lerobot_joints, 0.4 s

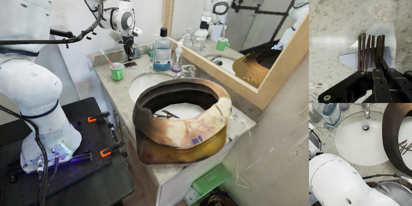R joints 31 33 9 -102 -6 135 42, 508 419 44, -1 1 -100, 0 100 1, 5. Camera 128 -498 565, 40 60 -69, 85 -52 3
{"j1.pos": 31.4, "j2.pos": 33.2, "j3.pos": 8.6, "j4.pos": -102.5, "j5.pos": -6.0, "j6.pos": 134.9, "j7.pos": 41.6, "grip.pos": 6}

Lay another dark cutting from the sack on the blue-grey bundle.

{"j1.pos": 32.6, "j2.pos": 35.8, "j3.pos": 7.8, "j4.pos": -100.6, "j5.pos": -6.7, "j6.pos": 135.0, "j7.pos": 43.8, "grip.pos": 0}
